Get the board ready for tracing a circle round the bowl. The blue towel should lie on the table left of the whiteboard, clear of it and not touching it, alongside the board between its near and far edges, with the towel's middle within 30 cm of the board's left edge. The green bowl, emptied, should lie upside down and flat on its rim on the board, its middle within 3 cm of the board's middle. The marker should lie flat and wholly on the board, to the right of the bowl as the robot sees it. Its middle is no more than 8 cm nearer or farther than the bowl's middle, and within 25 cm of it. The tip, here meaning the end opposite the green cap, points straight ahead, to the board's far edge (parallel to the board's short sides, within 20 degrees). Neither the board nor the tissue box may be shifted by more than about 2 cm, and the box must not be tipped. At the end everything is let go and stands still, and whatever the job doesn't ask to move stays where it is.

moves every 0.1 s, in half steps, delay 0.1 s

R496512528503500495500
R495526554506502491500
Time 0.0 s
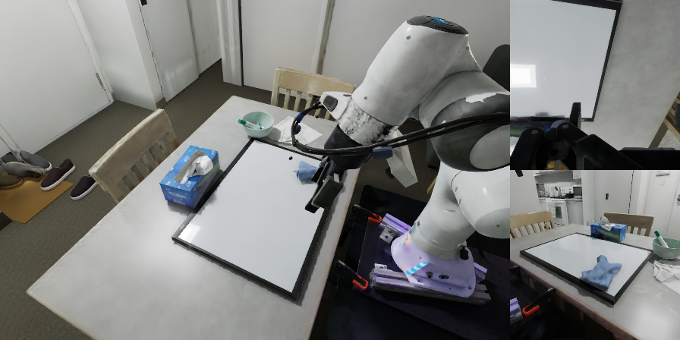C545 R531609338469595497470487405088e671540332

R492548602512502482500
R488564640515502476500
R490578665518502473500
R488582673518502471500
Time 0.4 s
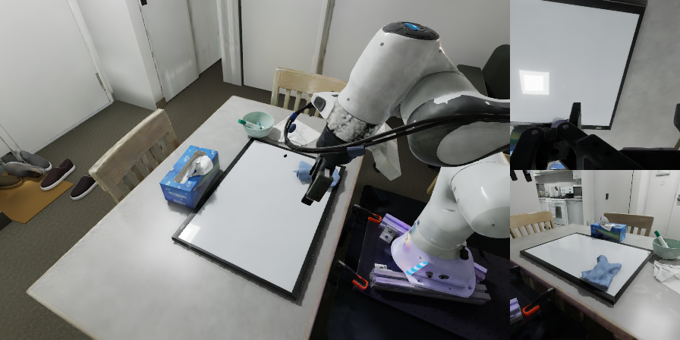C545 R532618353478598503467495406088e663535331

R492586672520500469500
R497586669520500469500
R504588666518500469500
R510590663518500469500
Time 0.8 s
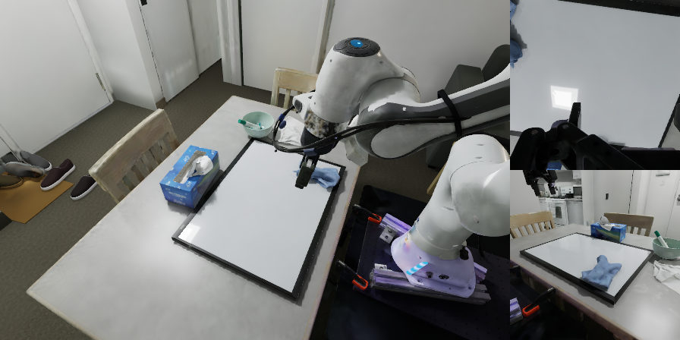C545 R534631377494599513465510407088e646527332

R521594661518500469500
R528598658518500469500
R537600654518500471500
R542602649518502471500
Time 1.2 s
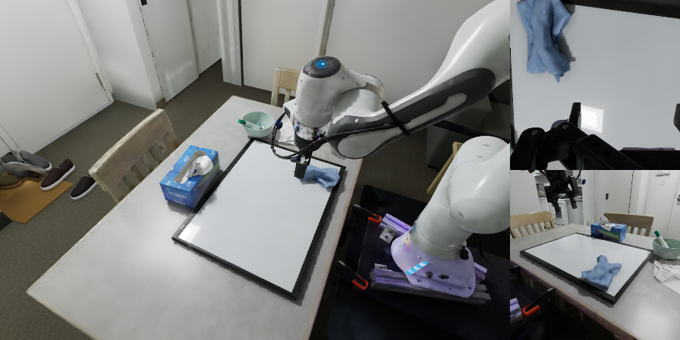C545 R540645399510597523468525408088e628523339

R548604640518504473500
R553606635518506473500
R546594615514506478500
R538582597514504482500
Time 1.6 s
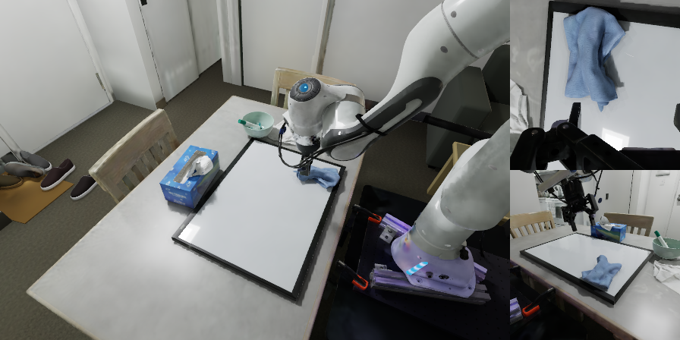C545 R551660418525592531472538412088e613523350

R517552567510504492500
R500526541507502497500
R491506525
R488496518
